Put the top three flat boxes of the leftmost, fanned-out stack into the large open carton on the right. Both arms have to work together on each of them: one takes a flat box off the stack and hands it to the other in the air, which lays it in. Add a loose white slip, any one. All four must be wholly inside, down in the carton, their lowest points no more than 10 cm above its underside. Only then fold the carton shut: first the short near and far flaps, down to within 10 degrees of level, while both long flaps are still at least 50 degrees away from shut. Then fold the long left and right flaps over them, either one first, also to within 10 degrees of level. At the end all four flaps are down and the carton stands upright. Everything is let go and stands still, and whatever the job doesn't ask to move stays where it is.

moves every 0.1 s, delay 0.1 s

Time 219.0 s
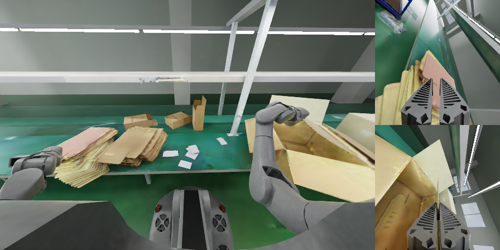C531 R674576393583535543546413482005e557584298 L309620365432537563502414551023e398579233 E500530

R523518500505499512495 L494514485517492499500
R521521498504499510495 L495513486517492499500
R518524498503499509495 L495513486518491499500
R516527497503500508495 L495515489518491498500
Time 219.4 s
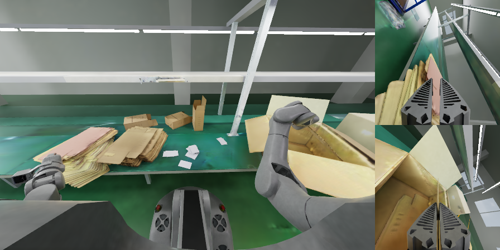C531 R683586392576545546560423477005e562582301 L307624360425520563497404528023e408588234 E500530

R516528497503500507495 L496517492517492498500
R516528496502499506495 L496517497516492498500
R516529495502499506495 L497518501516492497500
R514528495501499505495 L496513505511495497500
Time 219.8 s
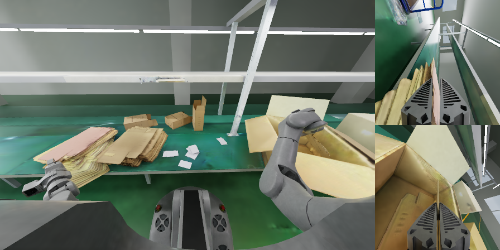C531 R690598390571551548568431473005e566582300 L305630358418507557493400503023e415594240 E500530

R511525496501499503495 L496508508506498498500
R507522498 L493502508
R503520499 L492501509
R500518501499499501508 L491499508
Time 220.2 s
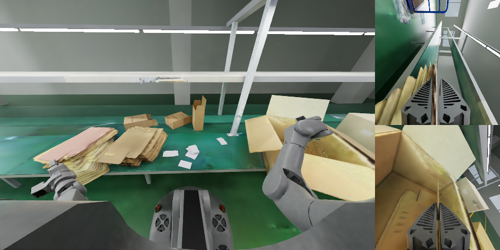C531 R694607388570552549569434472005e568584299 L303633360417506556492400498023e416595247 E500530

R501516500 L491498507
R502511500500499501514e506504496 L494498505
R503509499500500501506e507503496 L497498504
R501507498499501502507 L499499502500500500494
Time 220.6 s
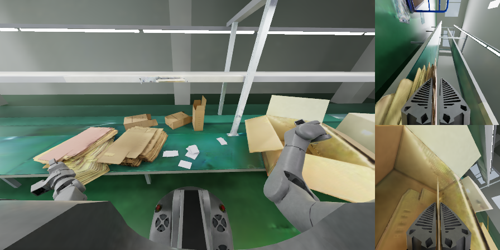C531 R695611388569553550571435472014e568584299 L300633362417506556492400498023e415594250 E500530

R496508501499501504500 L500499501500500500494
R491508505499502505509 L500500501500501500488
R488507506499502506507 L500500501500501500492
R484512507499502508510 L500500500500500500492
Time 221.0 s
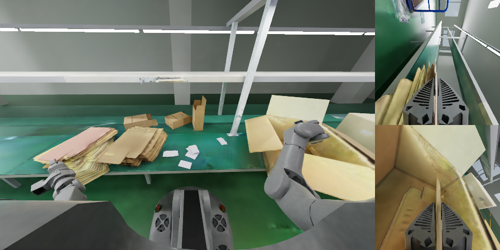C531 R692615389566559547574439471022e569582301 L300632362417506556492400498010e415594250 E500530

R483515507499503508507
R482518508499502509509 L500500500500500500495
R482520508499502509506
R486521506499502508508 L500500498
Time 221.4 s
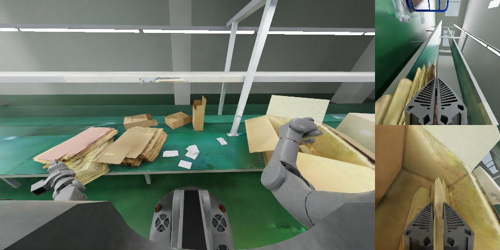C531 R685623391560567544580448470033e568578305 L300633362417506556492400498002e415594250 E500530

R487522506500502508506 L502500496500499500500
R488522505500502508506 L505499491500498500497
R488522505500501507500 L507499487500497500497
R491520505501501506500 L508500485499497500497
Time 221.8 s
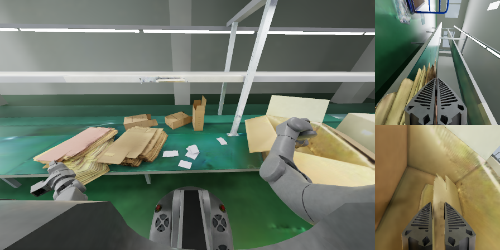C531 R681632392554573542584457468041e568575308 L302632359416506554491400498002e417595248 E500530

R492519504501500506500 L508500484499497500497
R492513505501500504505 L509499485500497500497
R493508505501500503505 L509500485500497500497
R491501505 L507501489499497501514
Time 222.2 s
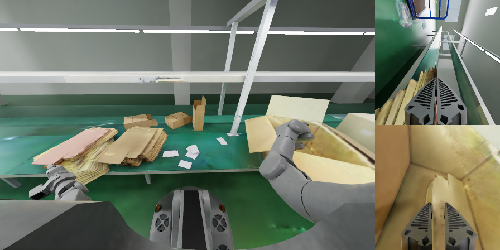C531 R678638393549576542586463466045e568574309 L305632353414506550491400497002e420597244 E500530

R490495504500499499500 L505501493499498501505
R492483501500499496500 L503500498500500500507
R495476495499499495500 L502500500
R496472492499499494506 L501502500500500500512
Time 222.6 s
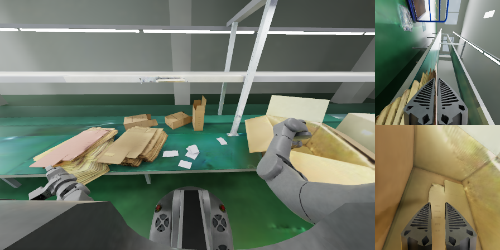C531 R675631394552574543585459467045e565575308 L306633351413507548491400498010e422598243 E500530

R497469491500499494505e496514487 L501502501500500500510
R497469491500499493500e497514487 L501502502500501500509
R502468487499499492500 L500501502500501500505
R498469490498498492500 L496501506500504500500
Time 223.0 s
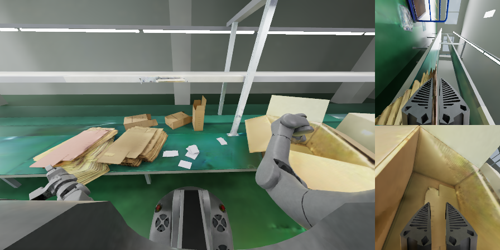C531 R674618391558568544581451469049e563579303 L306633351413507549491400498022e421597243 E500530

R497469491498497491500 L491502510501507501500
R496470494497496490505 L489501512501509501500
R495471495495495489505 L489501512500509500500
R493471498494494488500 L492500508500506501500
